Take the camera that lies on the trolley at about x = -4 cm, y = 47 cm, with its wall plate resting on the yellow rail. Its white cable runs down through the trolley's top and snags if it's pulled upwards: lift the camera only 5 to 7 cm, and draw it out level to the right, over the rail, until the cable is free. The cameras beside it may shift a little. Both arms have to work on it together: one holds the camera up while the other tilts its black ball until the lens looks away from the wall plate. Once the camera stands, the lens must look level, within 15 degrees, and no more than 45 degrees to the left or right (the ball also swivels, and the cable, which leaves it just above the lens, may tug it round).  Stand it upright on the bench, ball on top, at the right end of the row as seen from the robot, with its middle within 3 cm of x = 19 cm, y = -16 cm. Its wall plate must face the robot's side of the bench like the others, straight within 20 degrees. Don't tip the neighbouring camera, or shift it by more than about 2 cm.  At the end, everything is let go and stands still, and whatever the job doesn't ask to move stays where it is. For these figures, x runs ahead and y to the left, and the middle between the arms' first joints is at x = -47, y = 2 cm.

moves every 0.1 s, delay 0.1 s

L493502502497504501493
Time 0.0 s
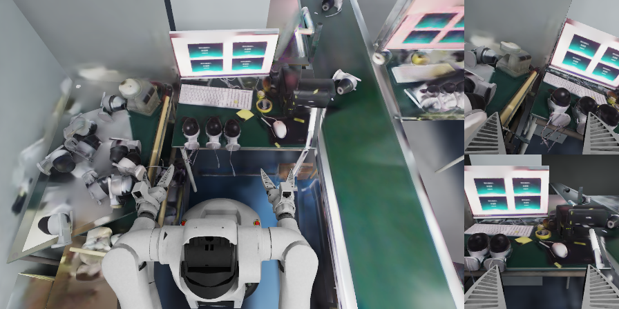C563 R555769369500537593600500500119e534725208 L427769371501537593594468512119e441729209

L487505503494509502493
L484502509492513502481e454550534
L481502512491516502486e434556551
L479501514490518504480
L477501515489519503487
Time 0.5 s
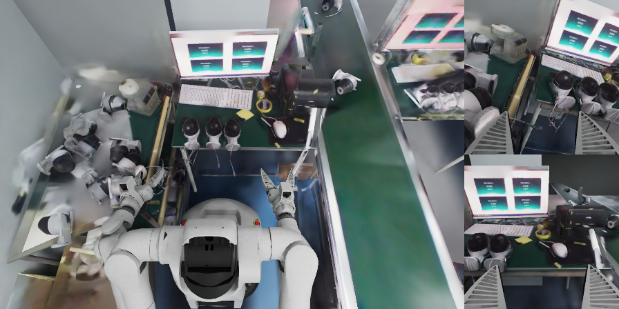C563 R555769369500537593600500500119e534725208 L416774372519554582596472496089e417740224

L474501516489519504479e387471545
L465507512487519506487e392443539
L463509510486520506480e407427541
L467508509487520506487
L469511508488518506480
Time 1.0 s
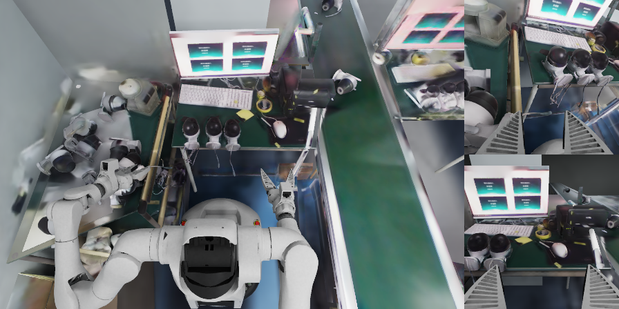C563 R555769369500537593600500500119e534725208 L404777377538568563592473473055e378728245

L473513507488516504487e464424548
L478516508491512503490e478440543
L481521508493509504500
L489521506495506502500
L493516508498503501500
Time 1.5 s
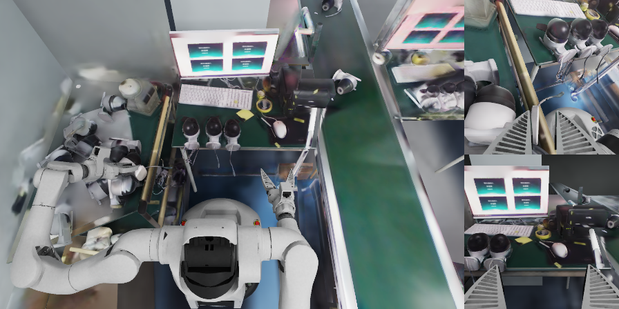C563 R555769369500537593600500500119e534725208 L393785381546579541586472457034e363700265

L496508505
L498501503
hold
hold
L501503503
L503507505
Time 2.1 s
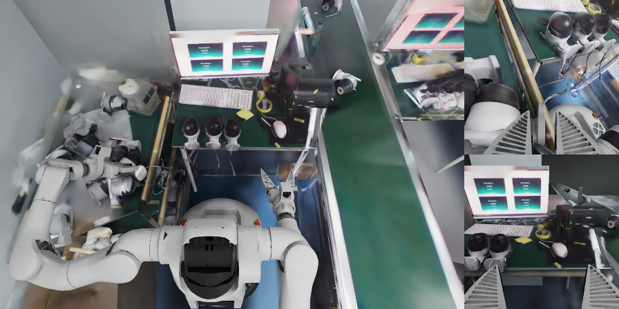C563 R555769369500537593600500500119e534725208 L392788382546579540586472456034e362699269

L505510507501499500500
L506511509
L507511509501500499500
L506511510e501510507
L505509509e501512505
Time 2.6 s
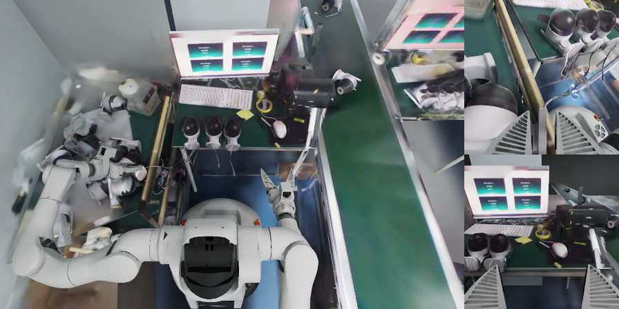C563 R555769369500537593600500500119e534725208 L396795385547579540585472456034e362700271

L503505509502499499500
L500502506502499500466
L499501503501500500466
L500500501500500500487
L499500501500500500487
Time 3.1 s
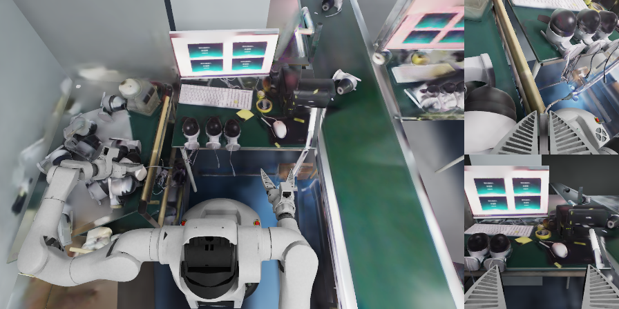C563 R555769369500537593600500500119e534725208 L396796387547578541585471456014e362703273

L499500501500500500487
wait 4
L500493501
L500487501
L501480502
L502477500
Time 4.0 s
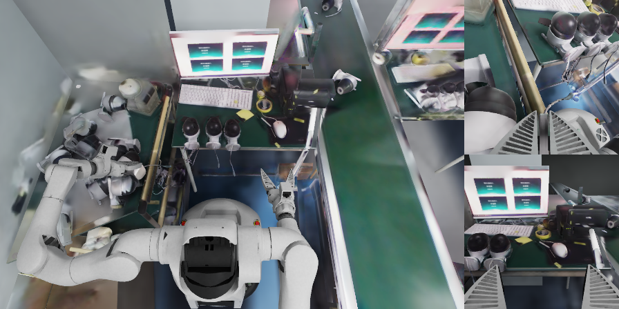C563 R555769369500537593600500500119e534726208 L396792388547578542586472457014e362702273

Re508500498 L502476501
Re509500498 L503477501
R496501502498500505500 L504481501e500500499
R494502505496500511500 L505484501e500501500
R491500509495500516493 L507488502
